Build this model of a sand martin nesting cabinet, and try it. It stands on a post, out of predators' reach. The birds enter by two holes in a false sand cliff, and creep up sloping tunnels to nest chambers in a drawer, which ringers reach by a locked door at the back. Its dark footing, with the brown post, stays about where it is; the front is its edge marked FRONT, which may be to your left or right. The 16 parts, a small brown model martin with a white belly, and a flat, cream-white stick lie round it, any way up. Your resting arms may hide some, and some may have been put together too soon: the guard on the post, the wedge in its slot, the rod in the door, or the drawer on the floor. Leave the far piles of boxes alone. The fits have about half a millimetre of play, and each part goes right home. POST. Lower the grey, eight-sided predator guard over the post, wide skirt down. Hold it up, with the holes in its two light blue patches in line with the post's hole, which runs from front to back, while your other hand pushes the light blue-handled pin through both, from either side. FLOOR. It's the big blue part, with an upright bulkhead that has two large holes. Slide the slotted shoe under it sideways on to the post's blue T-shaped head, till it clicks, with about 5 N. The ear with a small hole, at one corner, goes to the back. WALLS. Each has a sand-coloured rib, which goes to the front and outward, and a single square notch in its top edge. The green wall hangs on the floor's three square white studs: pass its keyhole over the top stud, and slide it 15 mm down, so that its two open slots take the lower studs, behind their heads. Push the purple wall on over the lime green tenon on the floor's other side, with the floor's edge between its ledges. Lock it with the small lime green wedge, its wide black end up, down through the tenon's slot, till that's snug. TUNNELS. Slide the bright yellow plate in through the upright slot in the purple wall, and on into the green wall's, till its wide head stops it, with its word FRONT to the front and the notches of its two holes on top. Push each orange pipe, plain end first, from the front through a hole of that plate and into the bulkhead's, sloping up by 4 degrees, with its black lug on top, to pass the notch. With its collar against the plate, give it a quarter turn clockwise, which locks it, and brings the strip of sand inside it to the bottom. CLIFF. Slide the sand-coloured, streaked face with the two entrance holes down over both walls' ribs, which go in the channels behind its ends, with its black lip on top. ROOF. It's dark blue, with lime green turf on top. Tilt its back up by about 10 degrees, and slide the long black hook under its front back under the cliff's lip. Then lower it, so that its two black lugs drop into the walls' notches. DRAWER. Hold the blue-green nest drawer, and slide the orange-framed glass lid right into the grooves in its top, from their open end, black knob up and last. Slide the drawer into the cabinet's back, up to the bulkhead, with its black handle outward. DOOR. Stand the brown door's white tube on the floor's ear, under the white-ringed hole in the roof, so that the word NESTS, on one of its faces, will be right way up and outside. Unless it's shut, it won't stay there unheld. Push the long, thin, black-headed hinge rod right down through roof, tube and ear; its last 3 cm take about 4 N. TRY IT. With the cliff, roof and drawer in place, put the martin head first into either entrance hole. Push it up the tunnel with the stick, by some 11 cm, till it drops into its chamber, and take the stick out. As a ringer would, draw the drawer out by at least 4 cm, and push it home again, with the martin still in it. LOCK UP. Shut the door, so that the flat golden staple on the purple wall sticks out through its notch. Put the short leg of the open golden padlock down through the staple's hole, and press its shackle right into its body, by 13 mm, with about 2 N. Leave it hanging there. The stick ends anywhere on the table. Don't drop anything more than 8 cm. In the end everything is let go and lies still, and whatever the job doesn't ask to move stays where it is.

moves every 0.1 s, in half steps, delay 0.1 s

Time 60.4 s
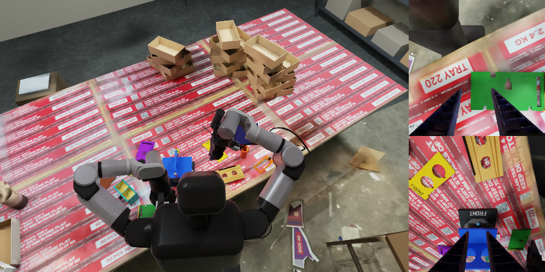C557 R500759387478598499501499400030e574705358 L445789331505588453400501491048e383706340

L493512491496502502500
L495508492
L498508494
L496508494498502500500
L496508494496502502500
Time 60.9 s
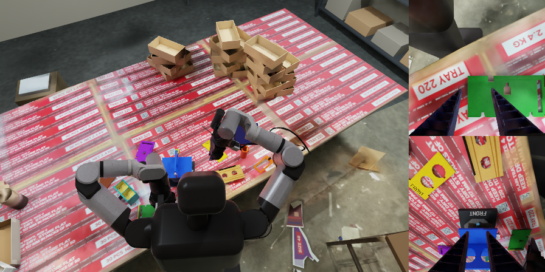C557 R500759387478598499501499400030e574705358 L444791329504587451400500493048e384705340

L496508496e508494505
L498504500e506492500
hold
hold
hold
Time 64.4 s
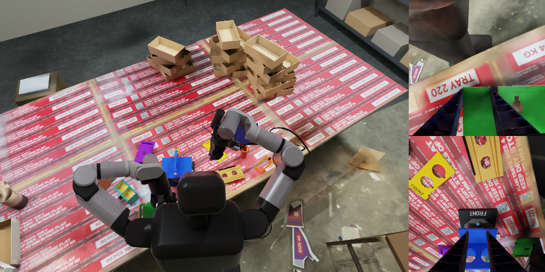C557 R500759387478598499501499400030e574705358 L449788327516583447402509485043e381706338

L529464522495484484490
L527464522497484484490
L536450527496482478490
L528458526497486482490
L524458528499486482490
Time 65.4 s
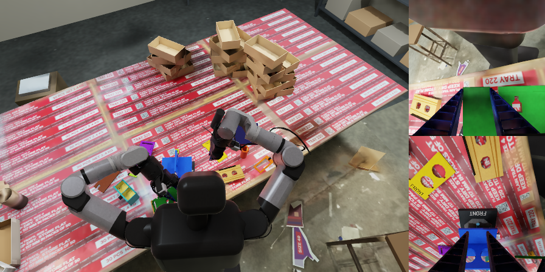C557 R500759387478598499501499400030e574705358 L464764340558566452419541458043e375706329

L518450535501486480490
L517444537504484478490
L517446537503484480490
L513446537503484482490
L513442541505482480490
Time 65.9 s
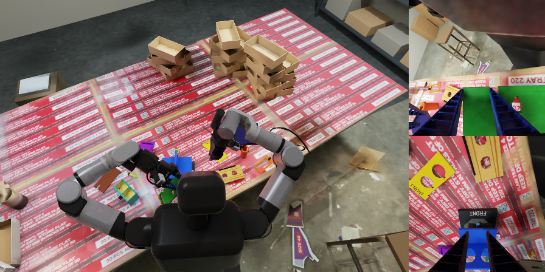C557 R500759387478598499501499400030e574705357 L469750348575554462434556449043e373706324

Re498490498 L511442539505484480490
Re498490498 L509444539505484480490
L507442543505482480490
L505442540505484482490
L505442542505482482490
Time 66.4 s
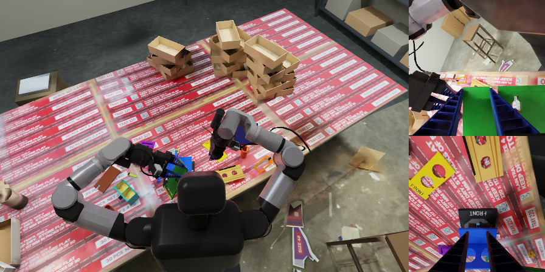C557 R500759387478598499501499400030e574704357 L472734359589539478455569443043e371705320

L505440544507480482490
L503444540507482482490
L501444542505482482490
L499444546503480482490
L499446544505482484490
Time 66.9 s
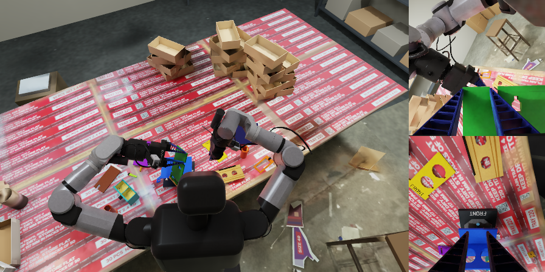C557 R500759387478598499501499400030e574704357 L473720369596526494475576440043e370705317

L497448546505480484490
L497446550503478482490
L497456542501480486490
L497460546501480486490
L496458554499476484490
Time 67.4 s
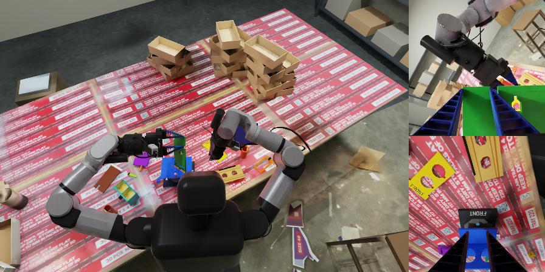C557 R500759387478598499501499400030e574704357 L473708382598512513498580440043e369705315

L497468544499480486490
L497478546497480486490
L496480560495476486490
L499488544495482490490
L499500544493482489490
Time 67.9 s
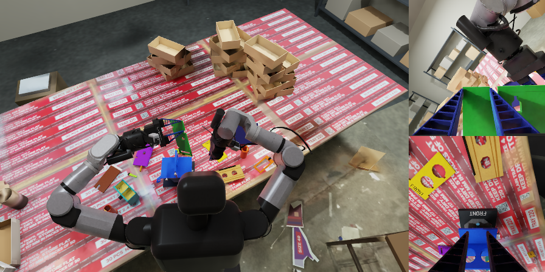C557 R500759387478598499501499400030e574704357 L471701396594500533521577440043e370705316

L498508560489476485490
L499510544491484489490
R495496512495508508494 L499522538491486491490
R492490522493514518494 L498532552487480487490
R496492522493514518500 L501536542487484489490
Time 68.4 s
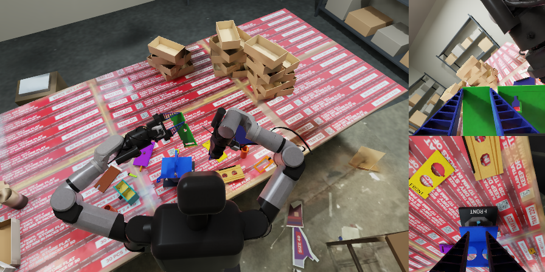C557 R499759389474597498498497400027e575704357 L470703410586494550540569439043e370708320

R497492520493514518500 L497540536487486489490
R494492522493516520500 L495548540483484489490
R496492524493516518500 L495552538483486489490
R494494522493514518500 L494552534485486489490
R494492524493514520500 L492558533483484489490
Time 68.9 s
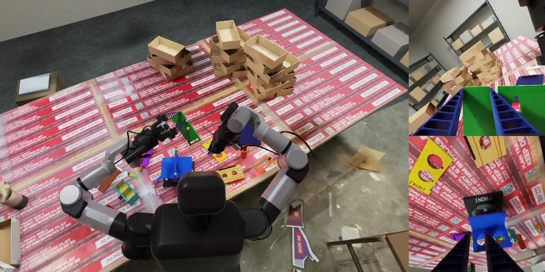C557 R497756394458591496486490401025e579707355 L469716421577494563555555438043e370722327

R496492524491514519500 L492560530483486489490
R494492524491516517500 L488560525485486489490
R494492524493516518500 L484562523483486489490
R494492522493514518500 L484564521483486489490e510554501
R499496514495508512500 L491536511490492493490
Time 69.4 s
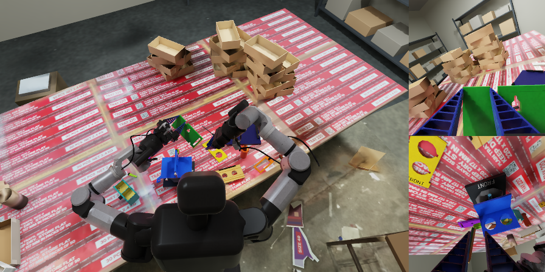C557 R495754400442581497476479405025e583711354 L466734429566498575570538439043e372742330

R499496514495510512500 L491538507490492493490
R497492520493514516500 L485554513487486491490
R496494522491516517500 L483570515481484491490
R497496514495510510500 L489536507488492493490
R497494518495512514500 L498506500
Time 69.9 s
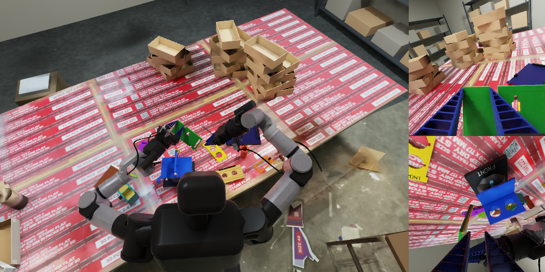C557 R494752404433574499470471409025e585714353 L463746432559503581577527443043e375752330

R492488530490518525500 L500496500
R494492534486522527500
R496490534488522527500
R492488533488522527500
R490494531488520525500
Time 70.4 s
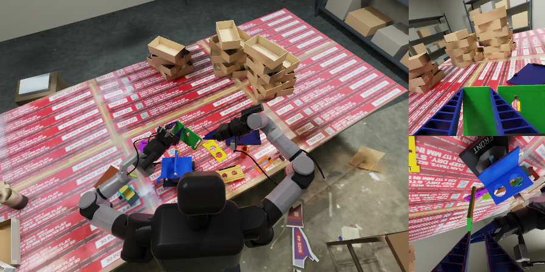C557 R492748412418557506463456418025e588719351 L463746432559503581578526443043e375752330

R493498518493512516500
R487504507495506508500
R482504505498504506500
R482508503
R484508503498502504500
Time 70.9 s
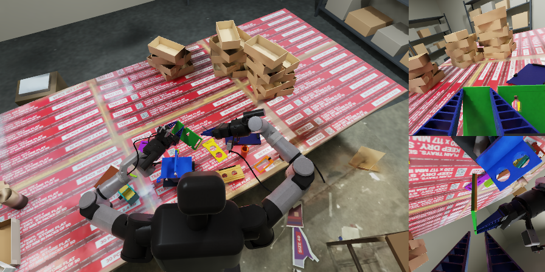C557 R489748416413548511462449423025e589722351 L463746432559503581578526443043e375752330

R488506505e496518506
R490506501496502504500
R488504501
R488506503
R490504503498502502500
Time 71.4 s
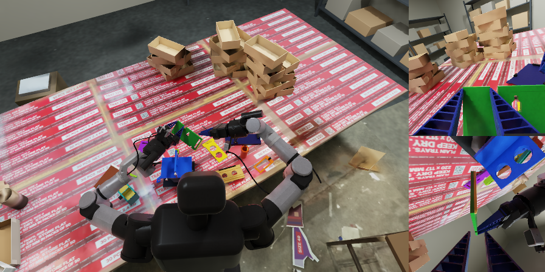C557 R486749417412546512462446425025e588725352 L463746432559503581578526443043e375752330

R496502504
R496504498
R498504498
R500504498
hold
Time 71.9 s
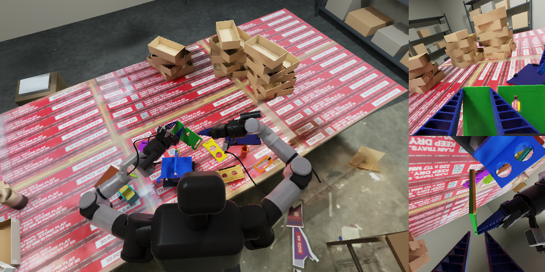C557 R485749418412545513461446426025e588726353 L463746432559503581578526443043e375752330

hold
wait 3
R486510505504498500500
R473518510508498501500
R479514509
R483510507
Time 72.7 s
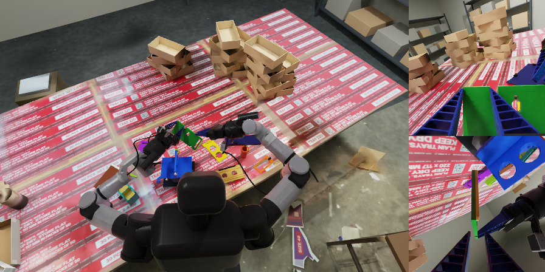C557 R482751418412545513462448424025e586727354 L463746432559503581578526443043e375752330

R481510509504500498500
R481508507
R486506505
R488506505
R488504505
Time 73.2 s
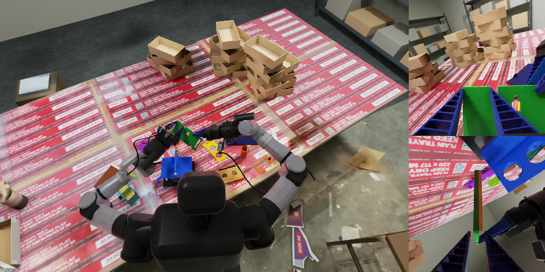C557 R479754420412545514462449423025e584728356 L463746432559503581578526443043e375752330

R492500503
R494502504
R492504503
R488504503
R490502503
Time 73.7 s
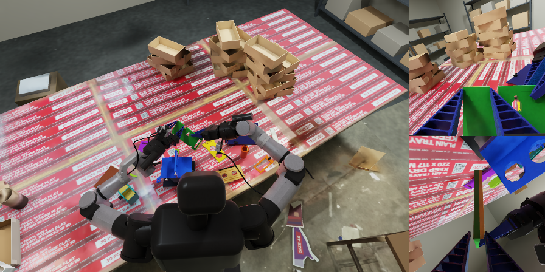C557 R476755420412545514462449423025e583729357 L463746432559503581578526443043e375752330

R494502504500500500476
R498500504500500500476
R500498502500500500489
R500498500500500500495
R500498500500500500495
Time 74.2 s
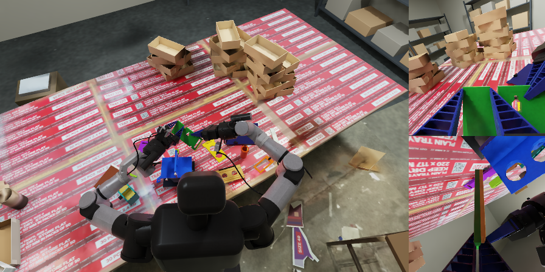C557 R475755420412546514462449423006e582729358 L463746432559503581578526443043e375752330

R498498500500500500495
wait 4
L500500500500500500514
L500500500500500500506
hold
hold
hold
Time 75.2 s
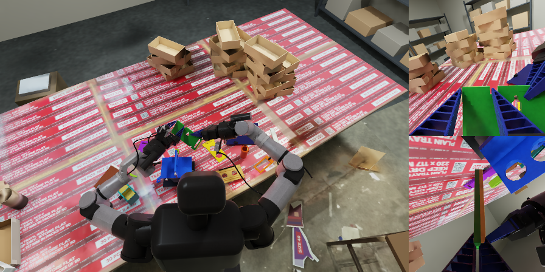C557 R475755420412546514462449423006e582729358 L463746432559503581578526443049e375752329

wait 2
L489500485
L480498471
L465498457502500500540
L455498449502502500540
L463500459500502500538
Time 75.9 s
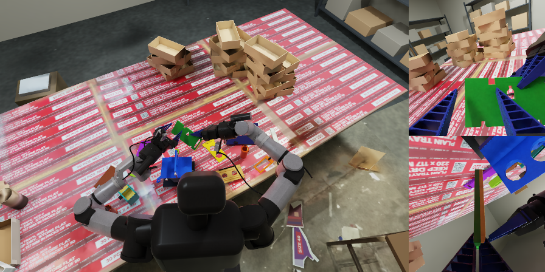C557 R475755420412546514462449423006e582728357 L457745425559502581578526443072e370750322

R513482481502496496495 L462498465498506498519
R525460464504492494495 L451498460498510496507
R529446458507492492495 L441498462500510498500
R518466471504494494495 L459502479
R514470465506492494495 L464496473496506498500
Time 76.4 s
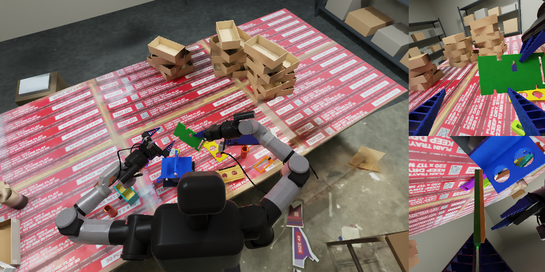C557 R479748414413549511463453420006e586723354 L446745415565501576574525437100e363738307

R517464451509492491495 L461486457492514495500
R518452443509490491495 L451486454490516497500
R510472465507492492495 L468494474494510500500
R495480464508492497495 L462500495488502501500
R484478445512488495495 L450496500480500501500
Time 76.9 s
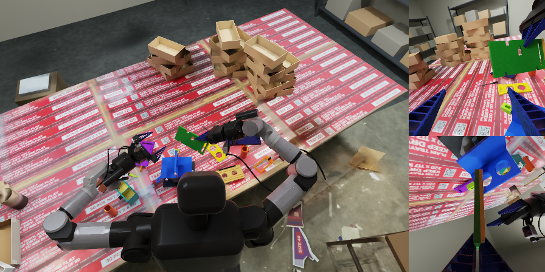C557 R482741403416553508466460415006e590717349 L437742407572503569567518428100e362721298

R477472434514486495495 L442498502478498502500
R487482463510492497495 L462500503488498501500
R476492468510492501495 L465502512490492503500
R459494461512488503495 L457510515484488503500
R448494446512484501495 L449506518484488505500
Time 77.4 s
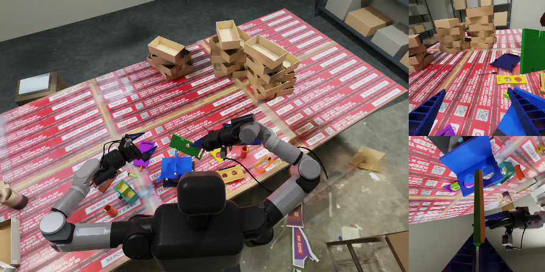C557 R475737390416554505475470408006e590714348 L425742408569517570570506429100e364714296

R468494468508490501495 L465504512490492503500
R468500468508490501495 L471508512490490503500
R457506459510488503495 L465518514484488503500
R448508444512484503495e480514523 L461518517482486505500
R468506466508490501495e487512517 L475510512490492503500
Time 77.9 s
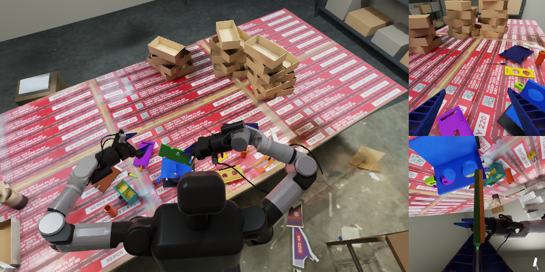C557 R465737381415553501485477404006e587714351 L417746411562528573576499435100e364712296

R472512464506488498495 L481512509490492503500
R469522456508486495495 L475526508484488503500
R462528443511484493495 L473528512484486505500
R476516466506490496495 L481518509490490503500
R490530469507490490495 L487522507488492503500
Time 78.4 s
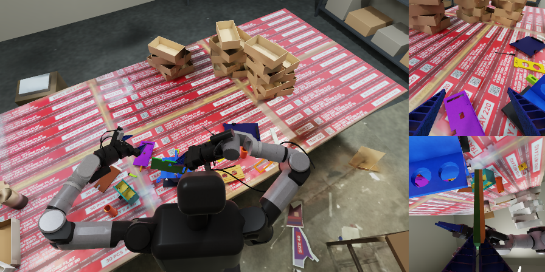C557 R457741370417555495495484401006e582715356 L411751413554539575582494444100e365710297

R494548466511490483495 L483538507480488505500
R493552459511488481495 L483538507482488505500
R508556470512490477495 L486548505479488507500
R521564481514494471495 L488564501475484508500
R517544489510496479495 L494544502483490507500
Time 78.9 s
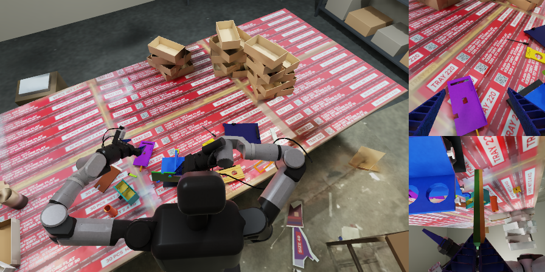C557 R457754362428569495501493400006e578712358 L406763415543555572589489456100e366708302

R511536509507498486495 L500544498483492507500
R512544529507500486495 L492562497479486511500
R510538527505500490495 L498552496483490509500
R505516514e498514506 L500550496485490509500
R502504506 L496552498485486511500
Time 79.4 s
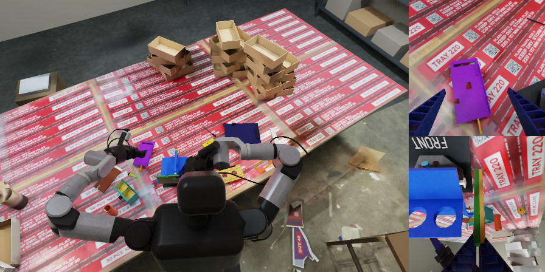C557 R460764365436577498502499400006e575711360 L404776414530569566594489468100e367707309

L498550494485490511500
L500530496492494505500
L500524500496494506500
L500524502497492508500
L502524500495494508500
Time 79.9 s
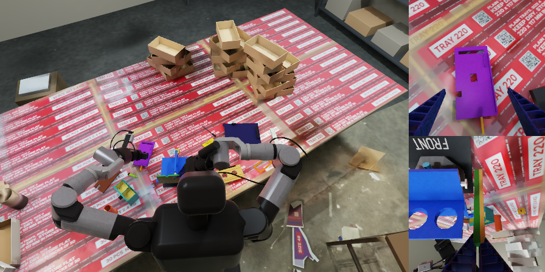C557 R460764365436577498502499400006e575712360 L403786414518576562597494478100e369706315

L500520498496496506500
L500516500498496504500
L500514500498498504500
L502512500498498504500
L500510500
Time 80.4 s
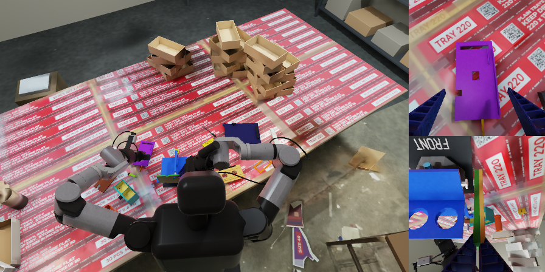C557 R460764366436577498502499400006e575712360 L403790414512578561598498482100e371705319

L500512498498498504500
L500512500498496504500
L502508500
L502504498
hold
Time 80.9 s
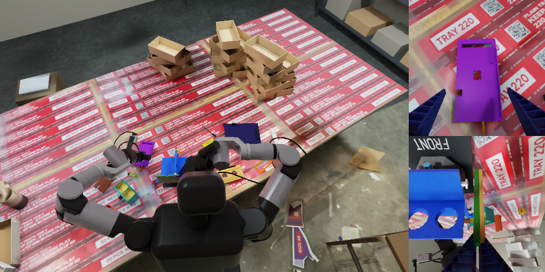C557 R460764366436577498502499400006e575712360 L402792414509579560599500485100e372705321

hold
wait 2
R502500504
R501500508
R502498506
R502498506
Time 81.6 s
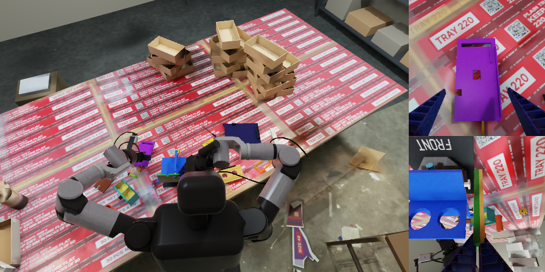C557 R460764367436577498502499400006e575713360 L403793414509579560599500485100e372705321

R501500508502500502495
R501500508
R502498506
R500498506
R499500508
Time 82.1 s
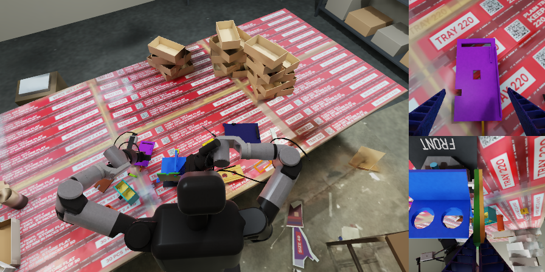C557 R460764368436577499502500400006e575713360 L403793414509579560599500485100e372705321

R499500508
R502500506
R501500508
R499500508
R499498508
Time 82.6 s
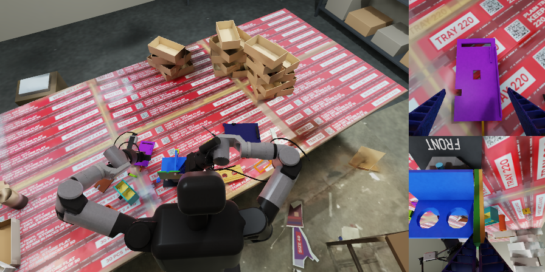C557 R461764371436577499502500400006e575714360 L403793414509579560599500485100e372705321

hold
hold
hold
hold
R500502502
R500504502
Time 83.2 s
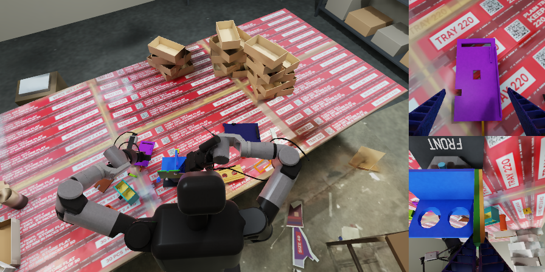C557 R461764371436577499502500400006e575714360 L403793414509579560599500485100e372705321

R500504502
R500506502
R500506502
R500506502
R500506502
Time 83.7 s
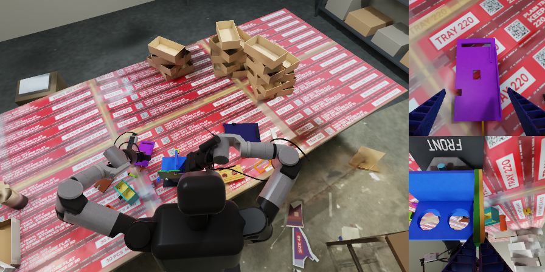C557 R460765372436577498502500400006e575714361 L403793414509579560599500485100e372705321

R500506500
R500506500
R500506500
R500508500
R500500500
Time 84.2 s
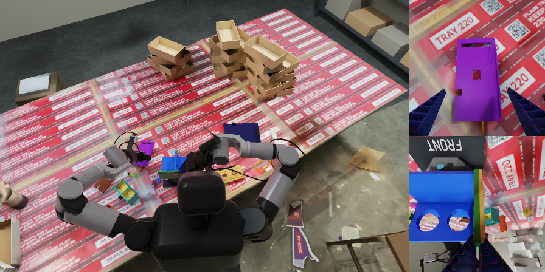C557 R460765371435576499502500400006e575715361 L403793414509579560599500485100e372705321

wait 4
R502500500
R504498500500502502495
R504498502
R502500500
R500502500
